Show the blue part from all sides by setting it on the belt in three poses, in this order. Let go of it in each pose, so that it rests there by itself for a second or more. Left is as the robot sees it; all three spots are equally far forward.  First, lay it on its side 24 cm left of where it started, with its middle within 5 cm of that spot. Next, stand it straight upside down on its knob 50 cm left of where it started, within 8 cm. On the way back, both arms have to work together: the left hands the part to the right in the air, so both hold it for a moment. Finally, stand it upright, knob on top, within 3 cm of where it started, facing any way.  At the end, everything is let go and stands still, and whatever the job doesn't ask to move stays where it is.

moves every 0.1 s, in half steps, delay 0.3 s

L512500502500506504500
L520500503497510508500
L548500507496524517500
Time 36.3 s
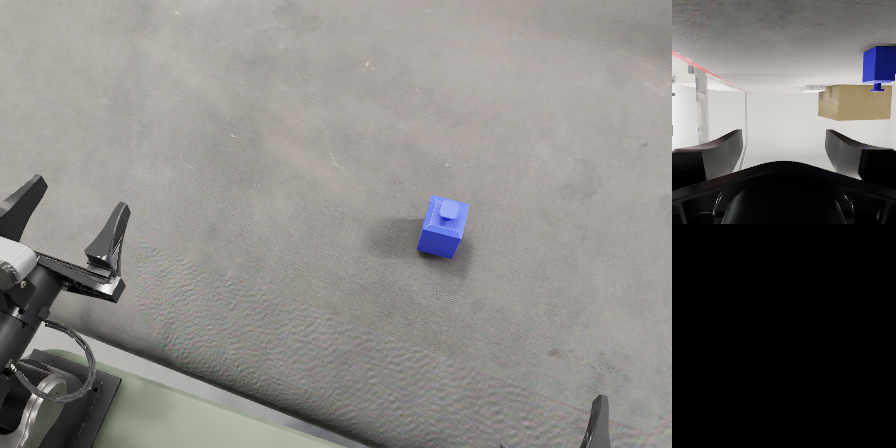C568 R576659269520523595402499521086 L442653323530513594405501531086

L571496511497536525500
L596488514501544530500
L607480516504548533500
L617474519509550529500
L624474520512550525500
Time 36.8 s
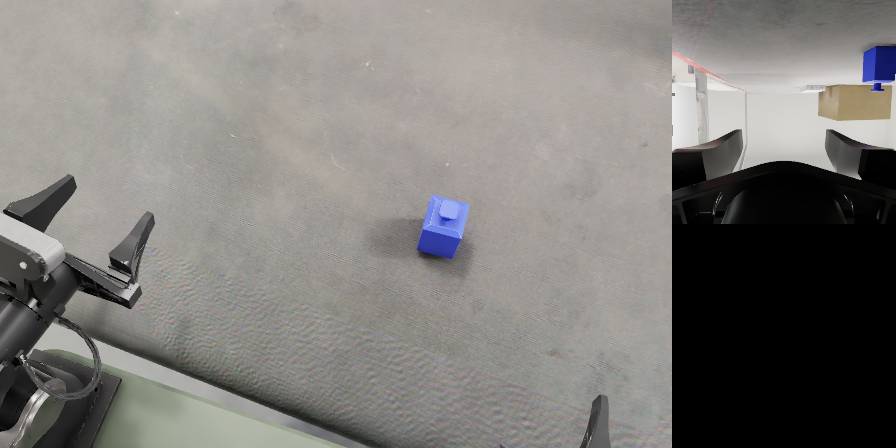C568 R576659269520523595402499521086 L451659323544526586412492547086

L630480520511552517500
L637484519509552512500
L644492516503556501500
L646496516496558495500
L645500514489560487500
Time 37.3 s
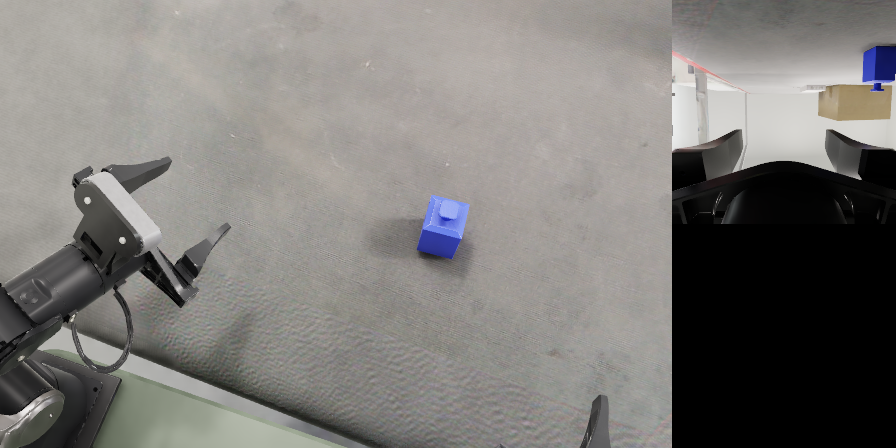C568 R576659269520523595402499521086 L473662326564538567438474574086

L641502515483560483500
L635504516479562480500
L631506517477562479500
L615506515479560480500
L600504514484556481500
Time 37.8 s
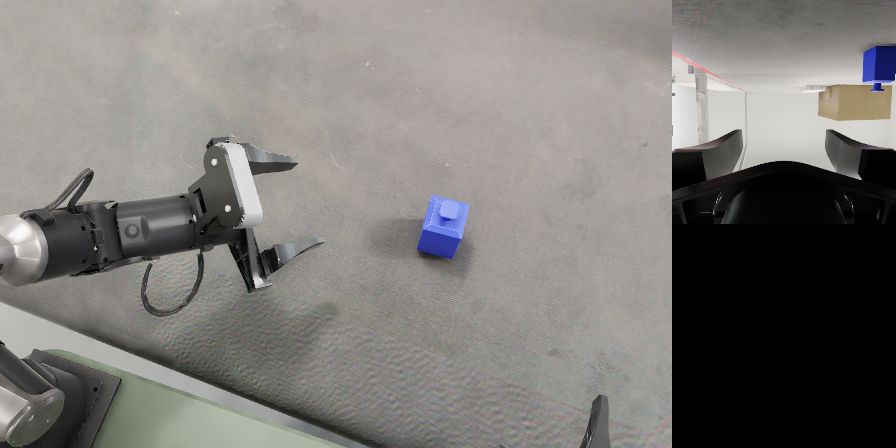C568 R576659269520523595402499521086 L501671327586544527476486596086

L572492515492542484500
L551478514497528486500
L530464516502512488500
L520454518506502489500
L514452520508496488500
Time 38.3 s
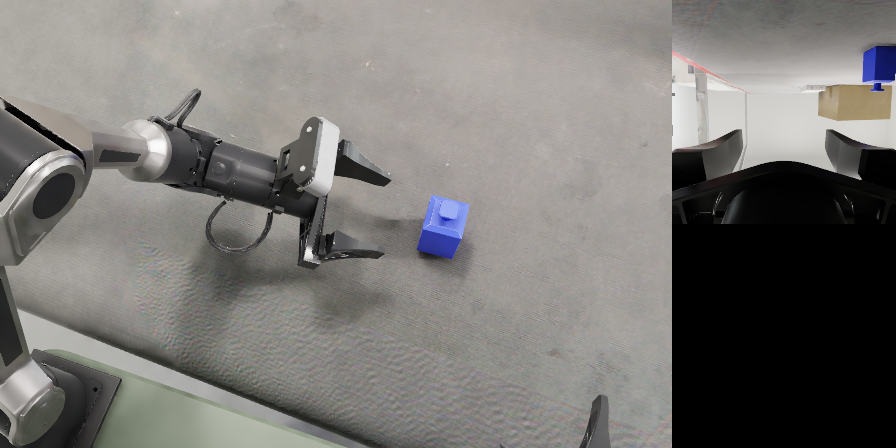C568 R576659269520523595402499521086 L519681326591539485514504599086

L513450521508494488500
L513450521509494490500
L513450523511494489500
L512454519509494490500
L508466516506494493500
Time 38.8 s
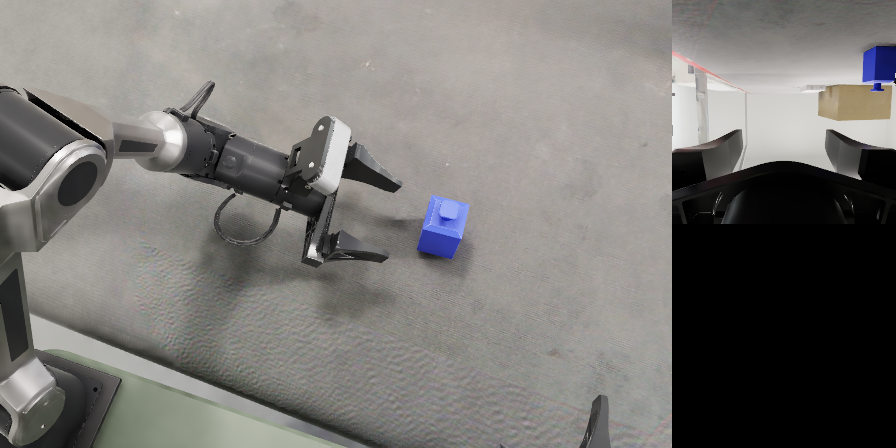C568 R576659269520523595402499521086 L520681326590539481518506598086

L504480509503496497500
L502492506
hold
hold
hold
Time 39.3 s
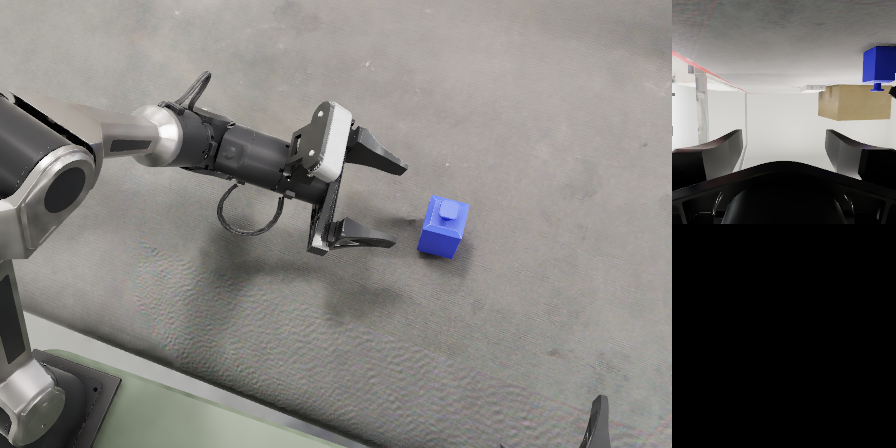C568 R576659269520523595402499521086 L522676328592535485516502599086

hold
L504504500
L513506499
L527514498
L540524493502500499500
L551536488
L558542488
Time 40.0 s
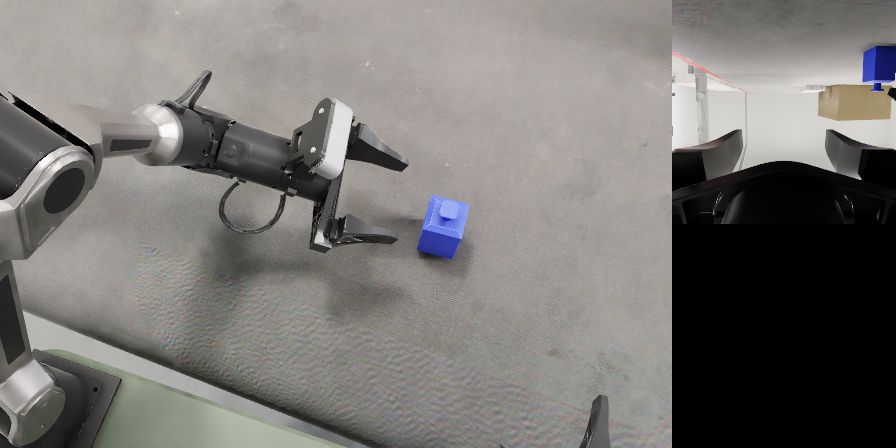C568 R576659269520523595402499521086 L523675329593535486514501599086

L558540488
L554538490
L541530490
L529522491
L517512493
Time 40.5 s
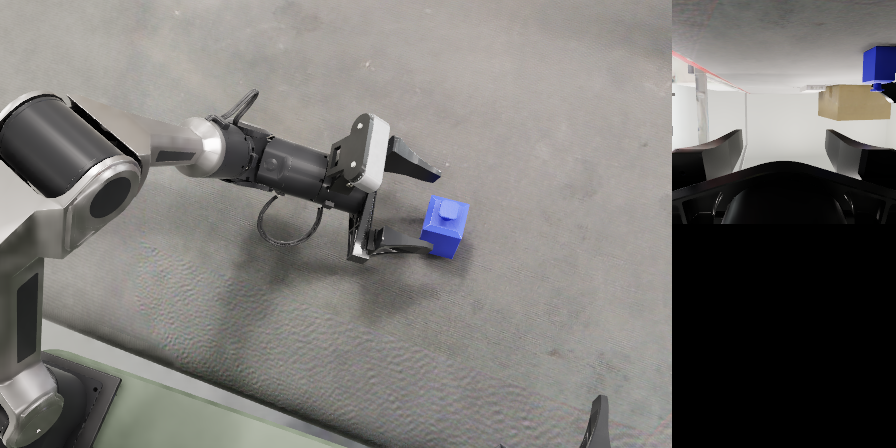C568 R576659269520523595402499521086 L534682328593535487514501599086

L509506494
L504504494
L502504493
L502504493
L502504493
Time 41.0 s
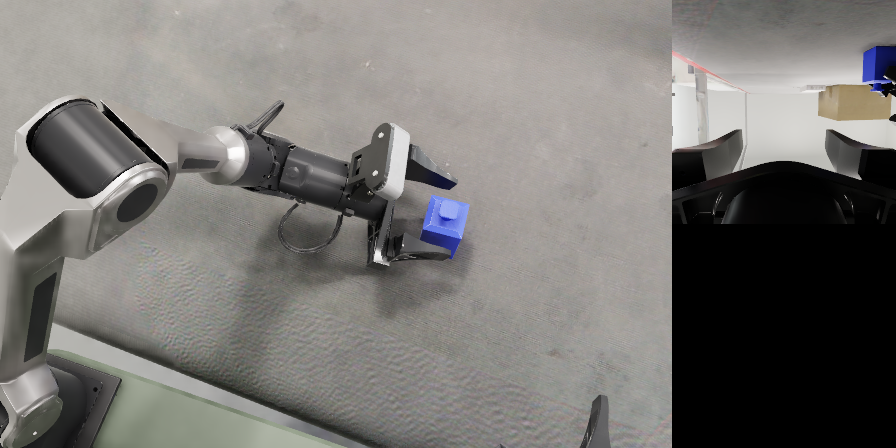C568 R576659269520523595402499521086 L537684328593535487513502599086

L500502496
hold
hold
hold
L499500498500502500460
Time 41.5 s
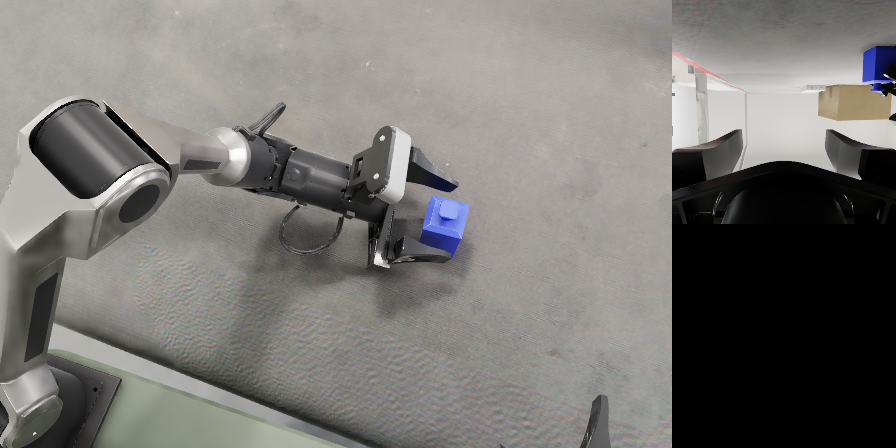C568 R576659269520523595402499521086 L538685327592536487514501599086

L499500498500502500460
L499500498500502500460
L500500500499500498460
L500500500499500498460
L500500500500500500460
L501500502500500500460
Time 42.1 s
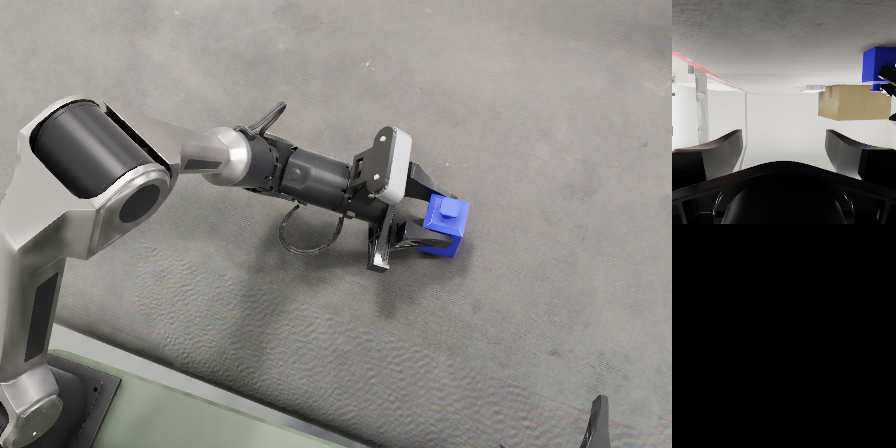C568 R576659269520523595402499521086 L538685327592536486515501599046

L501488502
L499478503
L490462506509488505490
L480446514519478510490
L454450525534462521490
L433464533543450533490
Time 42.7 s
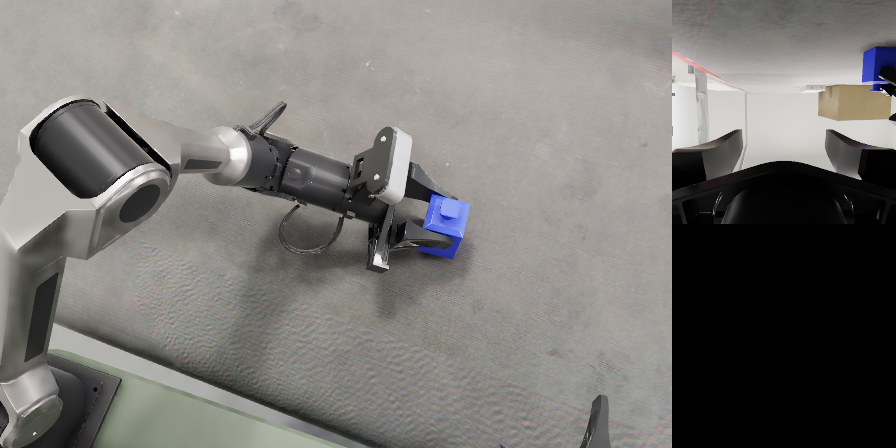C568 R576659269520523595402499521086 L537684327592537487514500599046

L412486539546446546490
L398500542543446554490
L391510541532452560490
L387518536522456567490
L385522536510456569490
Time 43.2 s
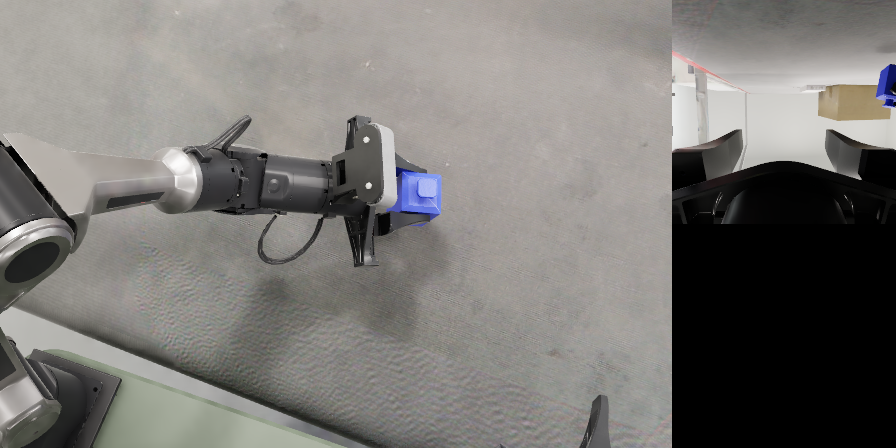C568 R576659269520523595402499521086 L525676333580554526488472595046

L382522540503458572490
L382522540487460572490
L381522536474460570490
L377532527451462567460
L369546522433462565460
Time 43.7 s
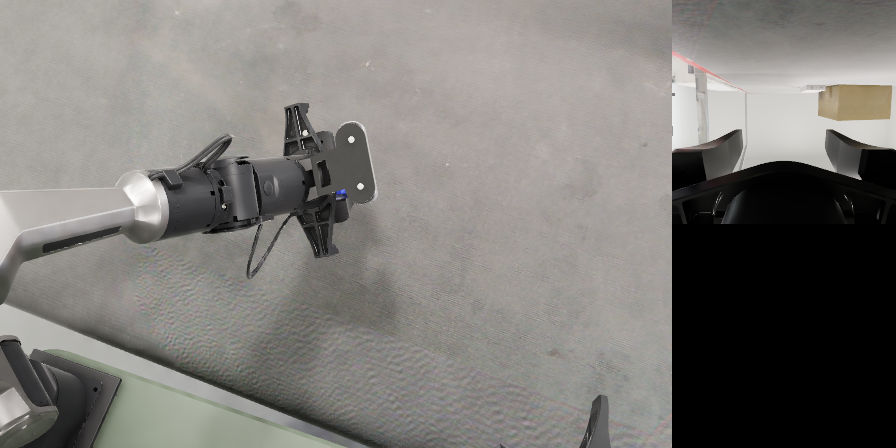C568 R576659269520523595402499521086 L503678341538578549477457587045

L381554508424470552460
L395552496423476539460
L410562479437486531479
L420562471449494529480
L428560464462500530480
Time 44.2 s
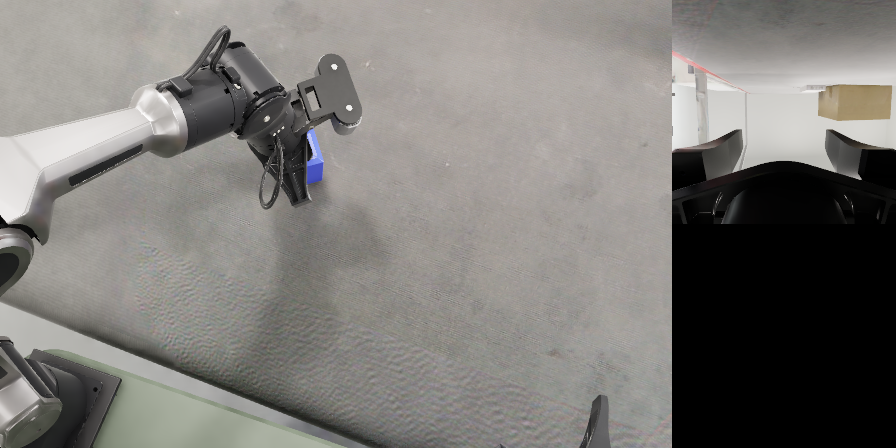C568 R576659269520523595402499521086 L489678349509597522462483591021

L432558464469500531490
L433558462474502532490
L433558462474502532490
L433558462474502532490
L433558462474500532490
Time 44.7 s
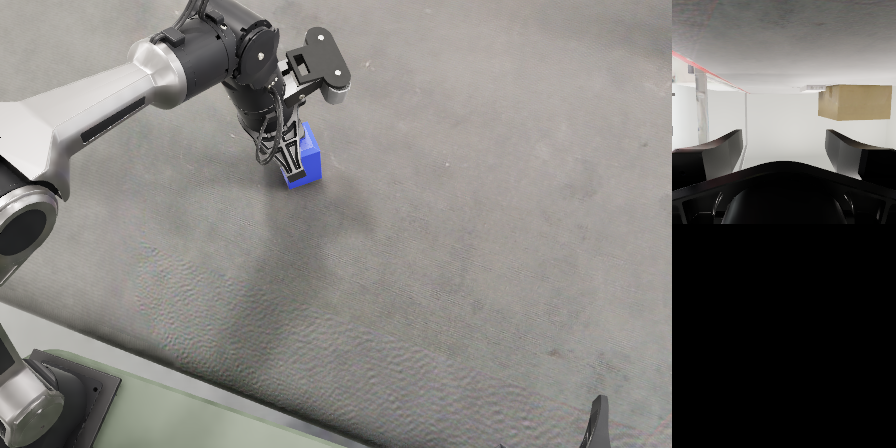C568 R576659269520523595402499521086 L488678350511599512460493591021

L433560462474500532490
L433560462474500532490
L433558462474502532490
L433558462474502532490
L433558462474502532490
L433558462474500532490
L433558462474500532490
L500500500500500500490
hold
L490510495496500506490
L487510494496500506490
L480510488493502509490
L480510487494502511490
L478510487494502511490
L480510487494502511490
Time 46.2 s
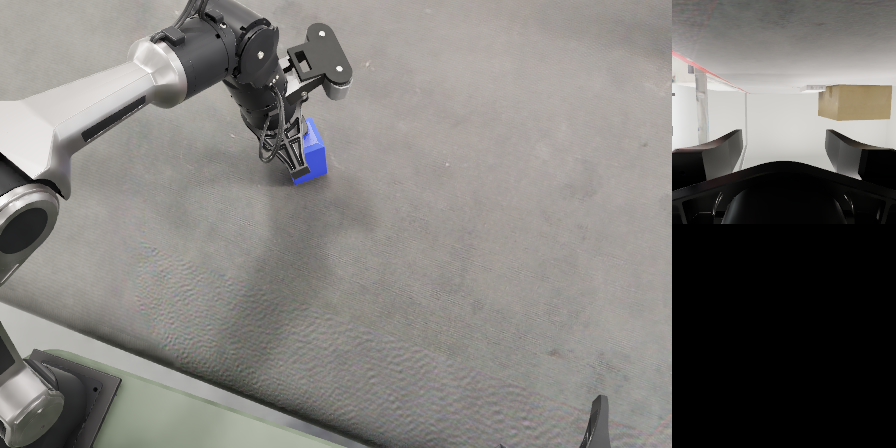C568 R576659269520523595402499521086 L489678351513598514459493591021

L480504488494502511540
L483498490495502509540
L489486494496500506540
L498472501500500500537
L499466503513500499522
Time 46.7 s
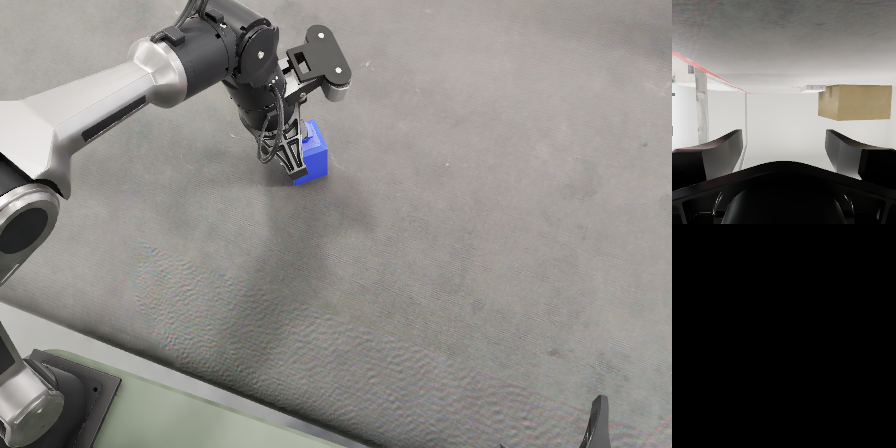C568 R576659269520523595402499521086 L487678350509599511460494591049

L496464501524498501508
L491468506544500498500
L491476506559502492500
L494486507565508481500
L500488506566512470500
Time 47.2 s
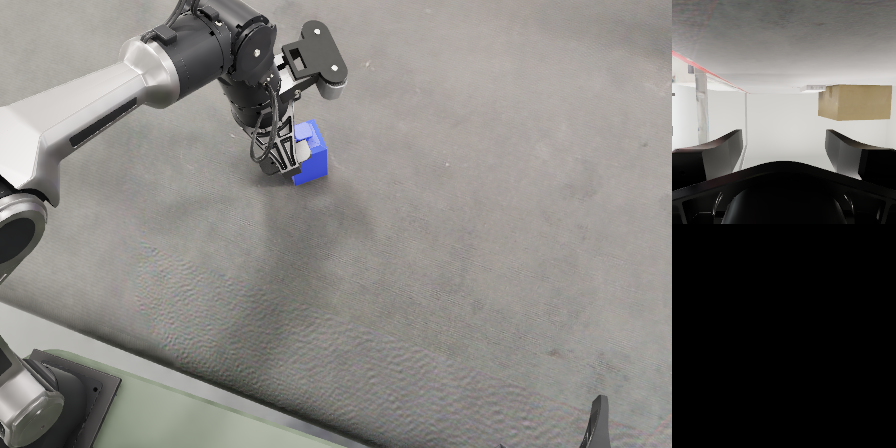C568 R576659269520523595402499521086 L485673350508598520459484590085

L506492504552518458500
L513494499541522452500
L514496497528522446500
L508490510527512455500
L508484516522510463500
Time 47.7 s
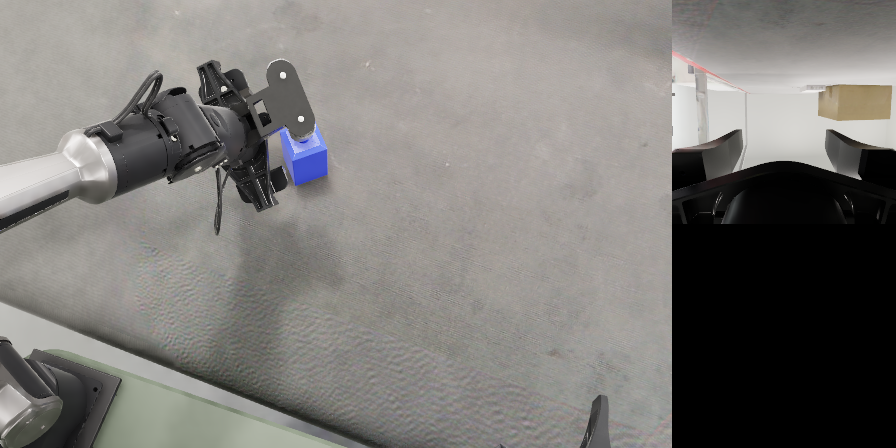C568 R576659269520523595402499521086 L482674349526581553460460582085

L512486508509510468500
L514494499496514457500
L515504490486520443500
L516516474470522434500
L515522468462522436500
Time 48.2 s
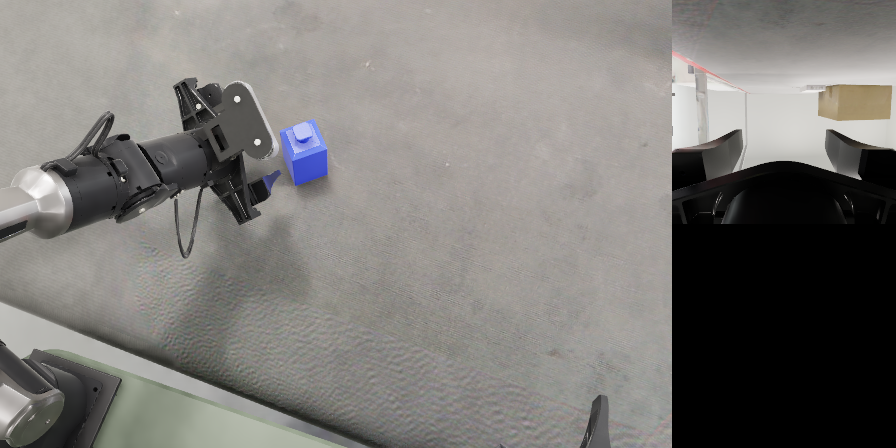C568 R576659269520523595402499521086 L480675351543567560454459579085

L515516473464516446500
L514508475468512457500
L516500481480508471500
L516496485487504479500
L517494489492502486500
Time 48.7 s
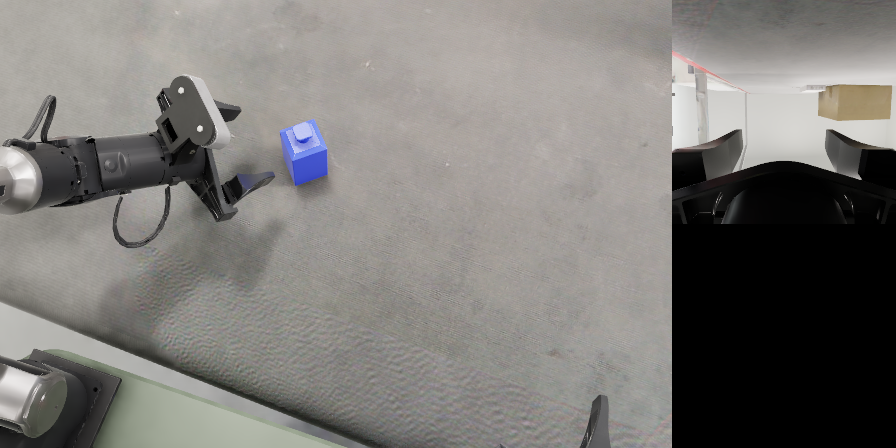C568 R576659269520523595402499521086 L479679349569558543453491588085

L516492492494502485500
L516494492495502487500
L516494492495502487500
L512494493496502489500
L509494496497500493500
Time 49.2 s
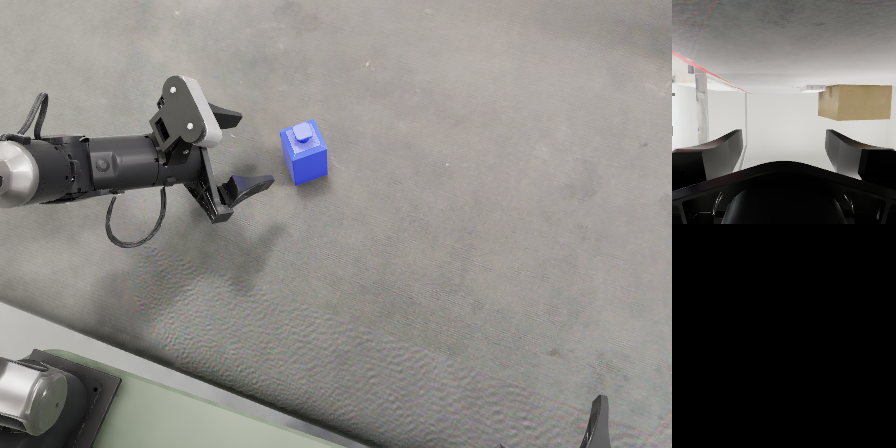C568 R576659269520523595402499521086 L480679348572556540454495589085

L504496499
hold
hold
hold
L505502502
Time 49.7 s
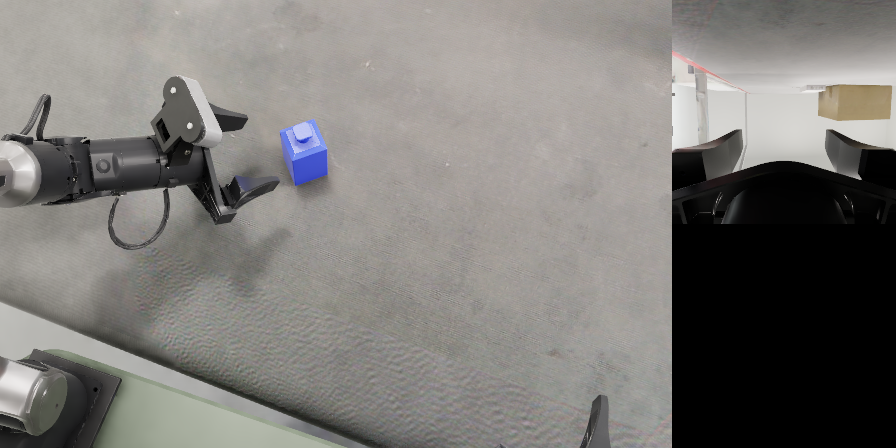C568 R576659269520523595402499521086 L481678347575554539454499589085

L510506505501500497500
L526512511502502495500
L539514517505502491500
L547516522509502490500
L555512530513502489500
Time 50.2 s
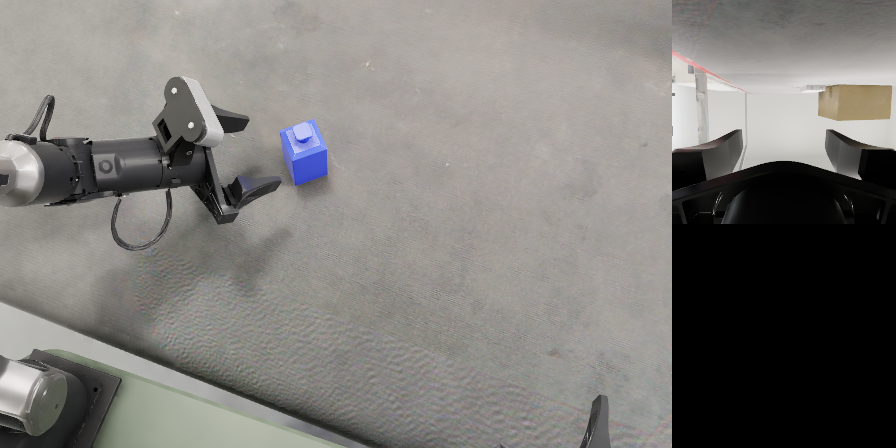C568 R576659269520523595402499521086 L483680347575553539453502588085

L554510533513502489500
L553506531513502489500
L544498524513502490500
L534490517512504493500
L522484513513504495500
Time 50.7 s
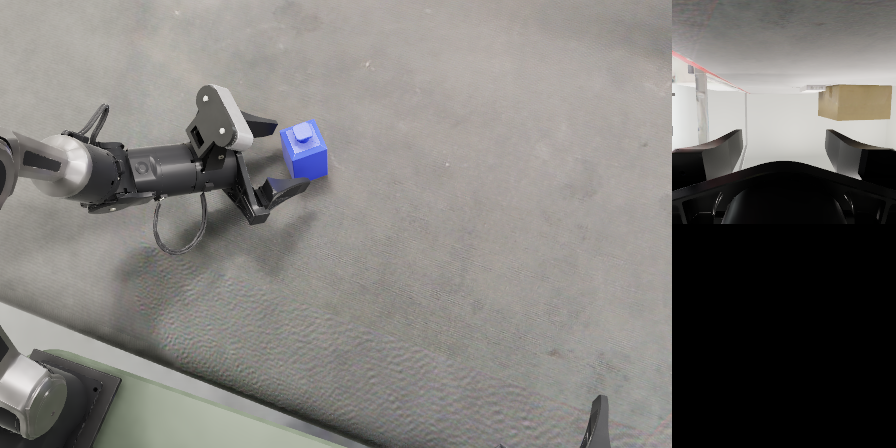C568 R576659269520523595402499521086 L492687351578549540452504588085

L516480509511506496500
L513478506509506496500
L513476506509506496500
L512476504509506496500
L512476504509506496500
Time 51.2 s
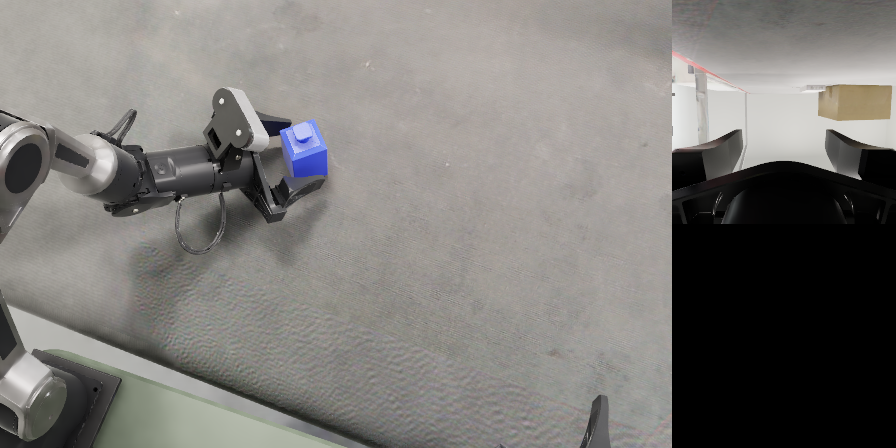C568 R576659269520523595402499521086 L494689353578547541452503587085

L512480502507506497500
L508484499506504498500
L504488499
L502492499
L500494500
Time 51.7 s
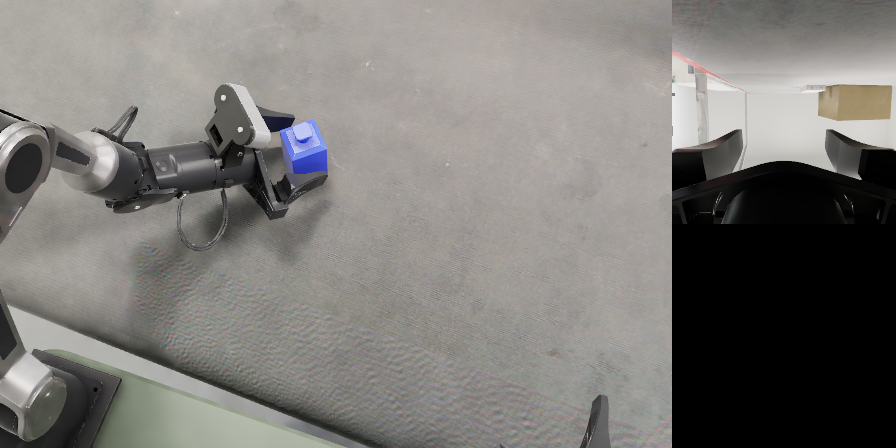C568 R576659269520523595402499521086 L496688353579545541453502588085

hold
hold
hold
hold
hold
